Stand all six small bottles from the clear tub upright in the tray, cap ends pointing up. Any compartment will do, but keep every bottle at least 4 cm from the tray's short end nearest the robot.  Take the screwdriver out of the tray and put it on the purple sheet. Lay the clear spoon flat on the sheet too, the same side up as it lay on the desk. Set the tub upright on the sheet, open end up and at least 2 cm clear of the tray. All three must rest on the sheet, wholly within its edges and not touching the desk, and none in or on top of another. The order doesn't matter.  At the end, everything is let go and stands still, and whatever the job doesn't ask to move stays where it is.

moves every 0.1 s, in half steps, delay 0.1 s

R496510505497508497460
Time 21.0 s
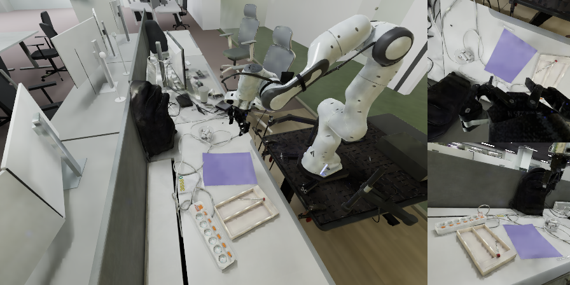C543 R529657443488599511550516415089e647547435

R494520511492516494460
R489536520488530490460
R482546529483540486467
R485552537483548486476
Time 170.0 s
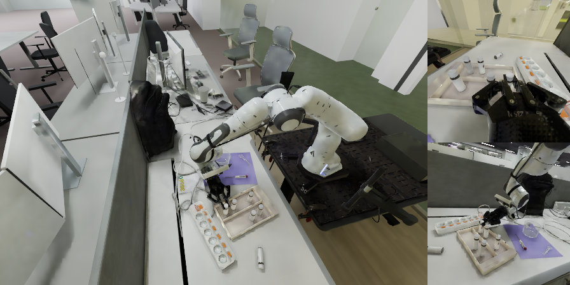C543 R517715364545535418413499451022e571605418

R491498505
R492498504
R493498502
R497498500
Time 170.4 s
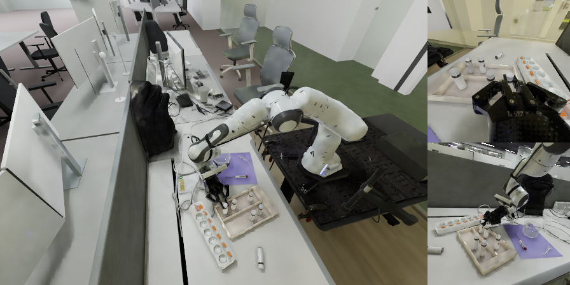C543 R517715365547535419414500449022e570607419

hold
hold
hold
hold
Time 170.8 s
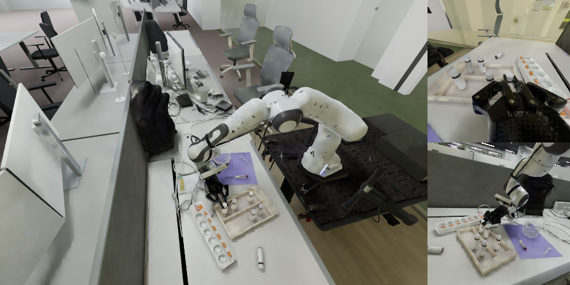C543 R516715365548535419414501449022e570608419

R501502498
R501504498
R501506498
R501510498
R501510498
R501510498
R501510498502502501525
R501510498502502501525
R501510498502502501525
R500504497499502502516
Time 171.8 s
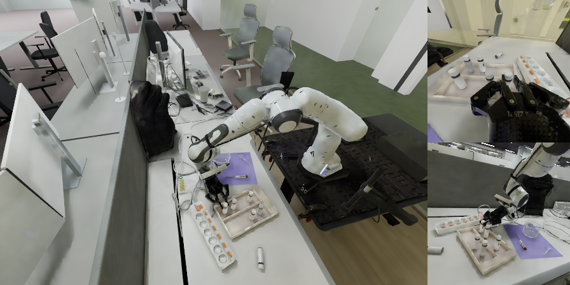C543 R516716365547536419414501450035e570608419

R500498497499500502507
R498494496
R498494496
R498494496
R498494496
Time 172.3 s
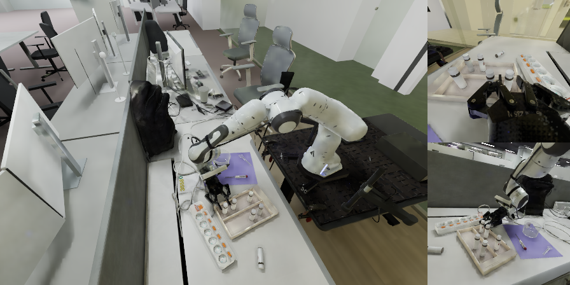C543 R517717366547536419414501450047e570608419

R498494496
R498494496
R497494497
R498474499
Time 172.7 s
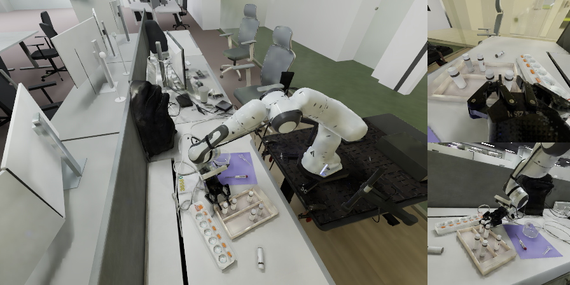C543 R516716365547536420414500449047e570608419

R498456499
R500426500
R507402501
R525414485514506499500
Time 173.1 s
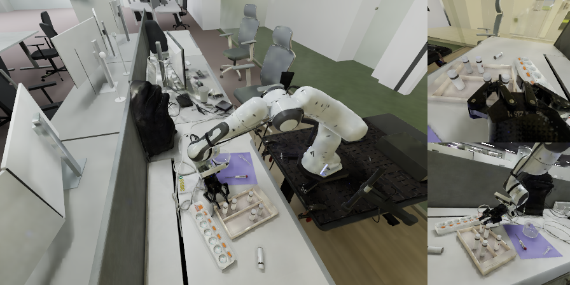C543 R514711364546536419414498450047e571604419

R542432470530510498500
R558468454543516501500
R567494443549518503500
R572508443552518506500
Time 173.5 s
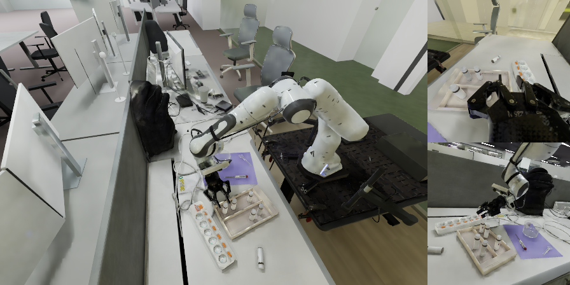C543 R516703359542547422411502454047e578592414

R570514449552520506500
R568514454550522505500
R564512459550522505500
R560512461550522505500
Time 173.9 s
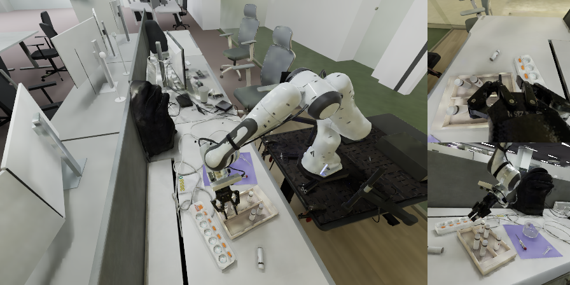C543 R523706348532568434408508463047e589580403

R559514463552520506500
R557514464552518506500
R555516464553516507500
R551516462552516509500
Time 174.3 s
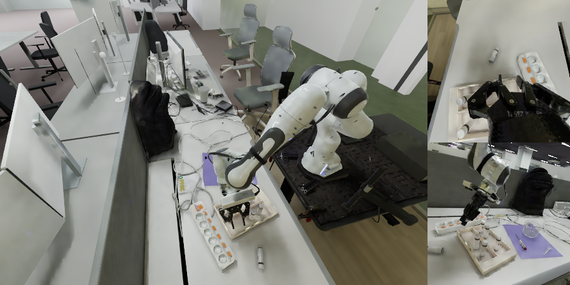C543 R531708338523583450404512475047e600574394

R549516462552518509500
R546518462552518509500
R541518461552518509500
R537520461552518509500
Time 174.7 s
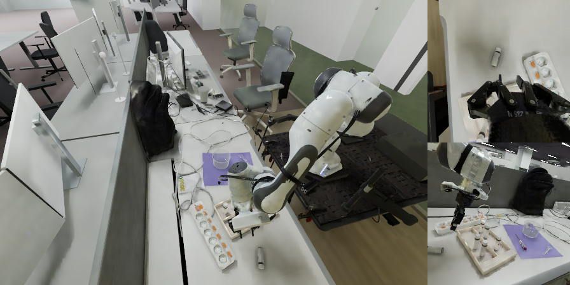C543 R539711329516594471402512486047e610573385

R531526458552518512500e547534432
R524532455554518513500
R521536452554518513500
R519536454554518510500
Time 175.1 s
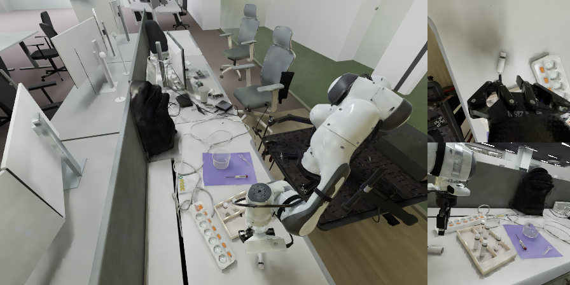C543 R547712321509599493400509498047e619575377

R514534457552516509500
R504530470544512510500
R494530479538510507500
R490532490532508505500
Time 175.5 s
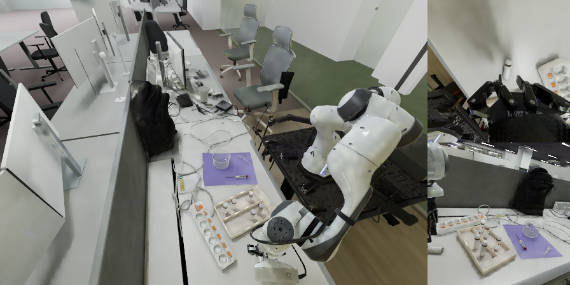C543 R553715313506599513400505507047e625583368

R488530493529506505500
R488526496525504504500
R491522495522504505500
R493516499520502504500
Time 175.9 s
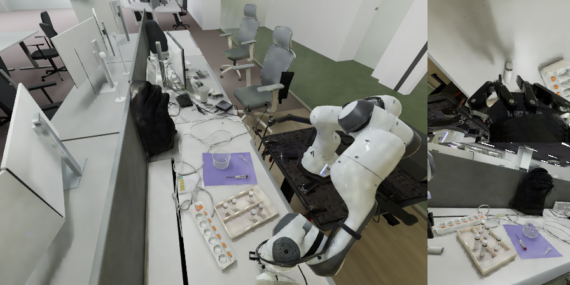C543 R553719310505598521401503511047e626590363

R490516502517502504500
R489518507513500503500
R488522511513500503500
R489518514512500502500
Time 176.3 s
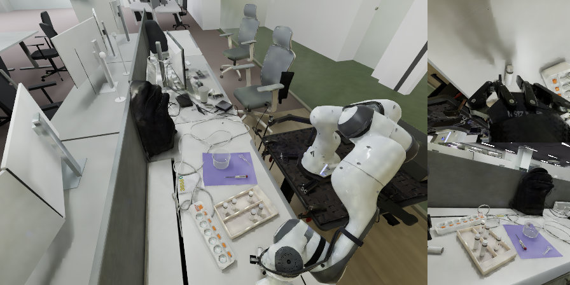C543 R554721309504597524401502512047e626593361

R490512512512500502500
R490508510509500502500
R490504510509500502500
R490504510509500502500
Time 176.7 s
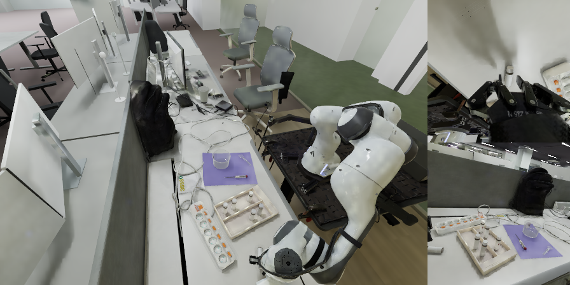C543 R554722309504597525401501512047e626594361

R491504511509500502500
R492504509507500501500
R495504506506500499500
R497502503
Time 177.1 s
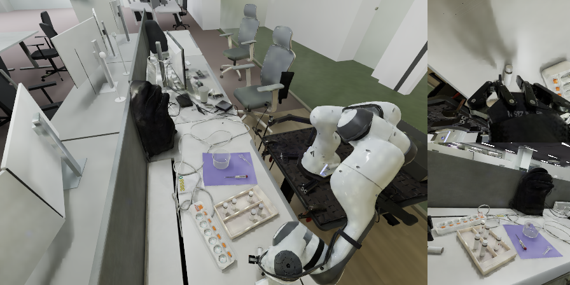C543 R553723310503596528401500512047e626595360

hold
hold
hold
hold
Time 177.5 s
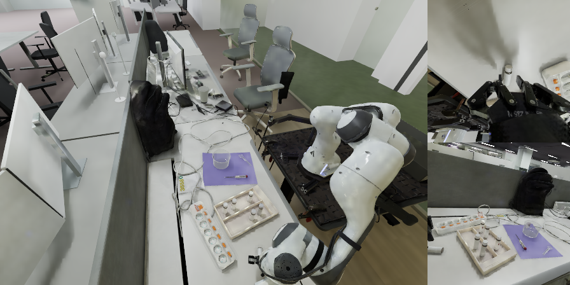C543 R552723311503596529401500512047e625596360

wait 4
R503514500
R502528501
R502542501500498500500
R497550500
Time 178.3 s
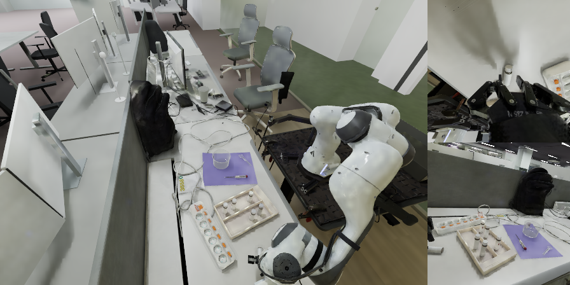C543 R552723311504596529401500512047e625597360

R495548496
R491544492
R490530490
R490520487
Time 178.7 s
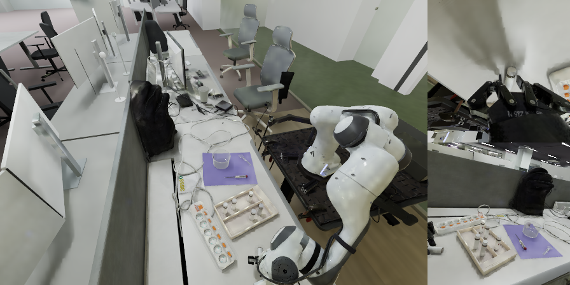C543 R553730313505595532401501511047e624600359

R491510485495498503495
R491506485493500502495
R493506487494500501490
R493506489496500502494
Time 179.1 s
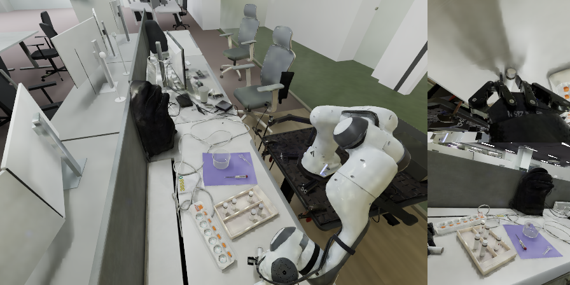C543 R553730312504595532401501511041e624601358

R495508491496500502495
R496508492
R496508492
R496508492
R498508493
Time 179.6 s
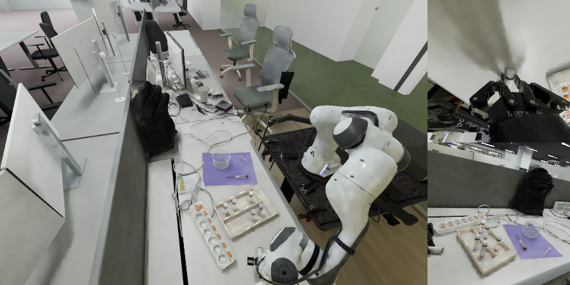C543 R553730312504595531401500511035e624601358

R498506496
R500504497
hold
R501502498498500499465
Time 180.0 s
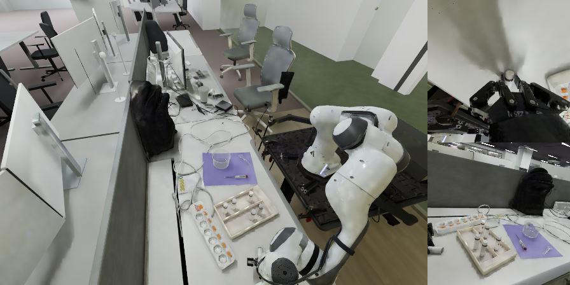C543 R552731311503595531401500511035e624602358

R501502498498500499465
R503504500498500499467
R502504504498500499477
R502504504498500499478
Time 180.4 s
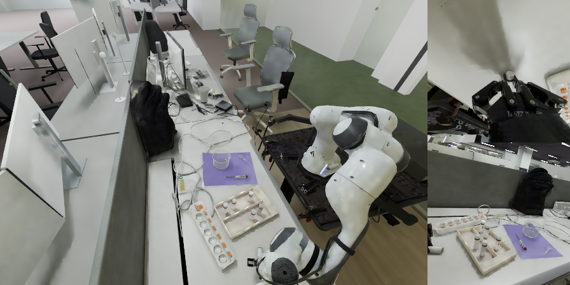C543 R552731311503595530401500511022e624601358

R502504504498500499478
R502504504
R502504504
R502504504
R502504504
R502480504
R502454504
R502416504
R503380505
R507352511
R515338523
R517352549492490494490
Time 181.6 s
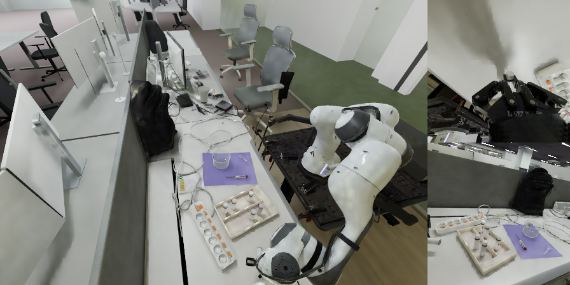C543 R549719308503596526401499513022e624595361

R516374575479486491490
R515410599466482488490
R514438609457480486490
R520456612451480484490
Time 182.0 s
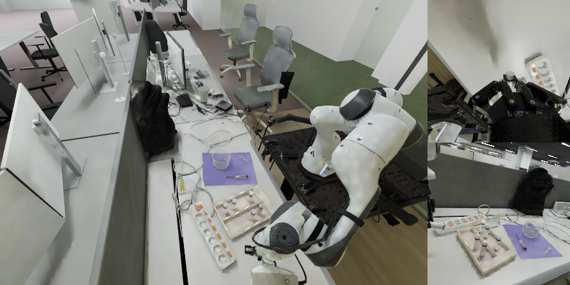C543 R546703313503599515400502507022e625581369

R525464605450480483490
R529466598447480483490
R530464591446480484490
R528460587446480487490
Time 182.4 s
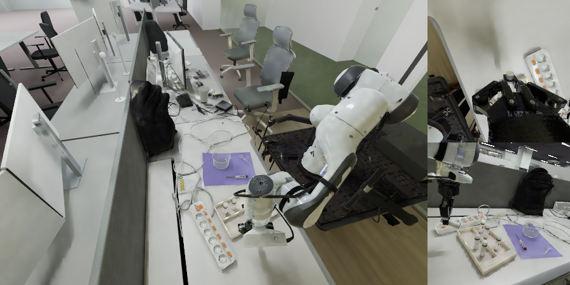C543 R544701327509599491400509498022e621569382

R525460584446478487490
R523458580445478489490
R521460576445478489490
R523460573446478487490
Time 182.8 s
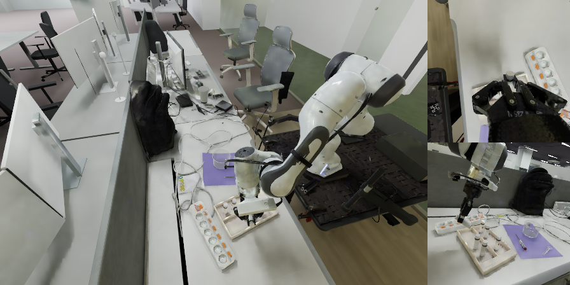C543 R542698340516593466402512487022e616563395

R523460570444478486490
R521458566443478488490
R520458565443478488490
R517460565443478488490
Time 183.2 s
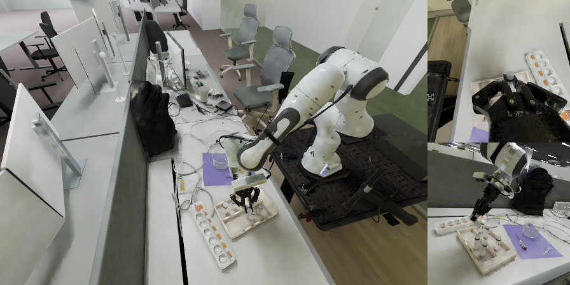C543 R541695352525580445404512475022e610562403

R512466564443478488490
R505472563443478488490
R497476564443478488490
R493480566446478487490e407564535
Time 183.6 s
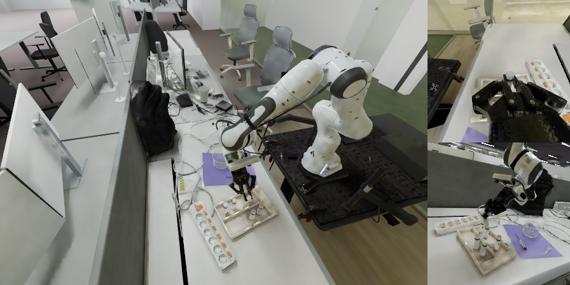C543 R541691364534561428407509463022e603564410

R490484566446480487490e403576540
R492510558450480488490
R495536550456480488490
R503562528470484489490
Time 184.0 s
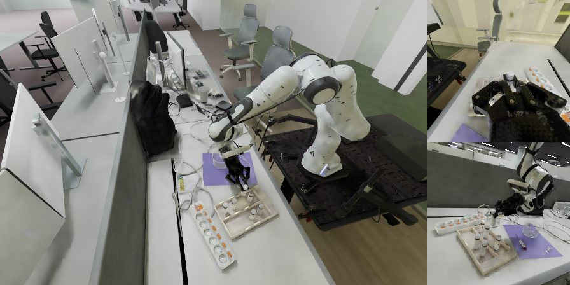C543 R539690375541539418410502456022e590574416

R505578509483486492490
R509578495489488494490
R509564489493490497490
R506544492494492495490
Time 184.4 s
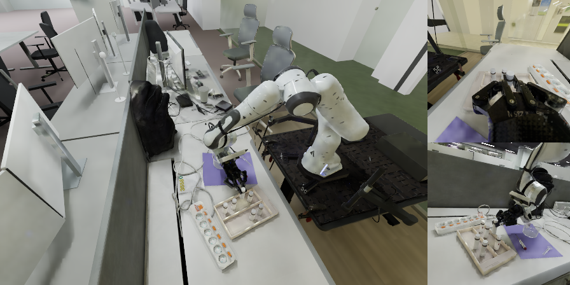C543 R539703378545532417412500452022e580586418

R503532497495494496490
R503524500495496496490
R503518500495496496490
R504514501495498496490
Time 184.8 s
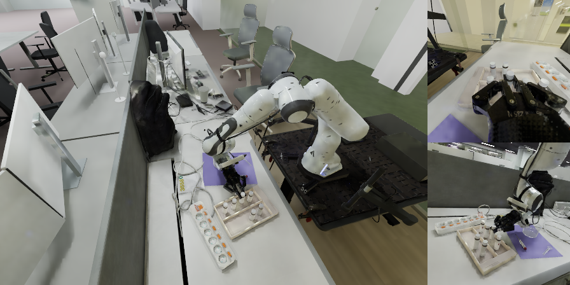C543 R539711377546531417413500451022e576593417

R504512501
R504506501
R506504499
R506504499
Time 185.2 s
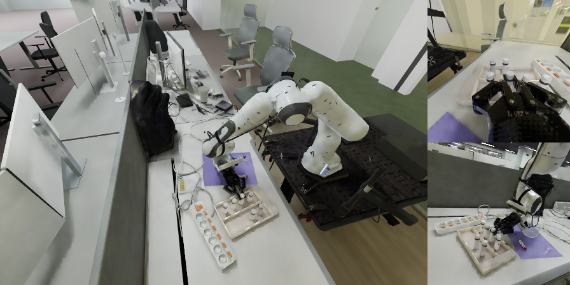C543 R539714377546531417413500451022e575596417

R506506499
R506504499
R506500499
R506496499
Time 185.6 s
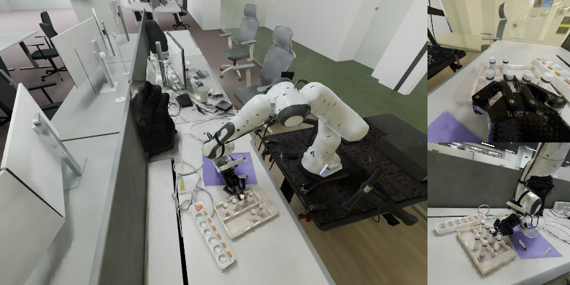C543 R539716377546530417413500451022e574598417

R506494499
R506494499
R506494499
R506494499
R507494501
R507496501
R504496501
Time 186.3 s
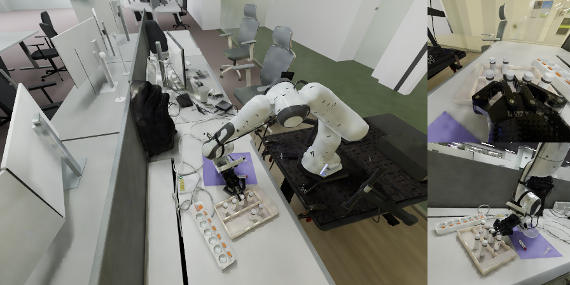C543 R539716377547529417413500451022e574598417

R503496503
R502496504
R502498504
R502498504
R502498504
R502498504
R502498504
hold
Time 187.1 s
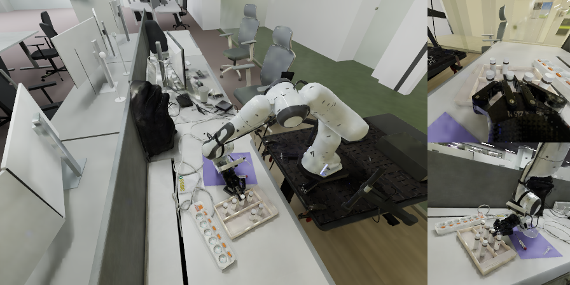C543 R539716377547528417413500451022e574598417

hold
hold
hold
hold
hold
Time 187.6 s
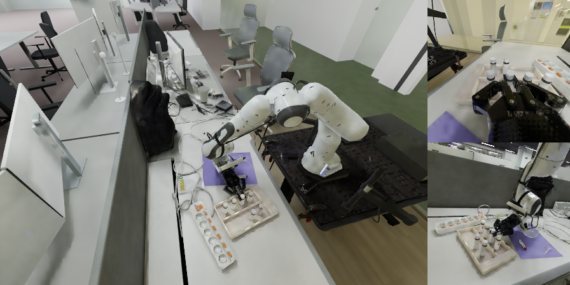C543 R539716377547529417413500451022e574598417

hold
R501502498
R501506498
R501506498
R501506498
R501506498500500500525
R501506498500500500525
R501506498500500500525
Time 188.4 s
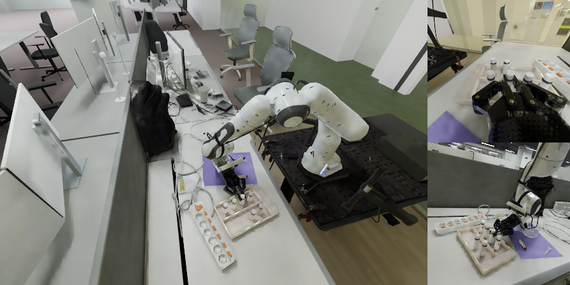C543 R539716377548529417413500450026e574598417

R501506498500500500516
R500506500500500500507
R500506500
R500506500
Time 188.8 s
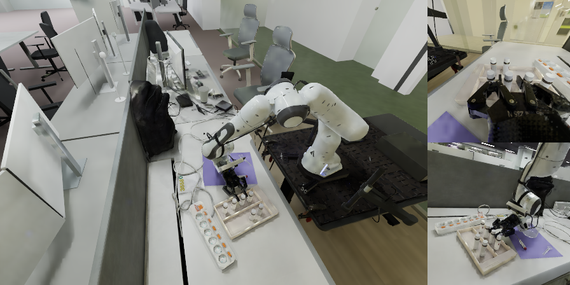C543 R539716377548529417413500450047e574598417

R498506499
R498504499
hold
R496502499
